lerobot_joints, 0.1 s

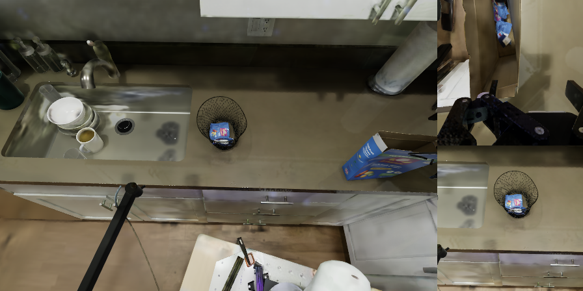R joints 83 -25 -99 -105 -25 111 72, 548 -259 240, 7 2 -100, 98 18 7, 88. Camera 41 236 813, 45 14 -88, 29 -96 0
{"j1.pos": 83.1, "j2.pos": -25.5, "j3.pos": -99.0, "j4.pos": -105.1, "j5.pos": -24.8, "j6.pos": 111.3, "j7.pos": 72.1, "grip.pos": 100}

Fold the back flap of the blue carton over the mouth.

{"j1.pos": 79.9, "j2.pos": -23.8, "j3.pos": -95.5, "j4.pos": -105.0, "j5.pos": -23.3, "j6.pos": 109.8, "j7.pos": 71.8, "grip.pos": 100}
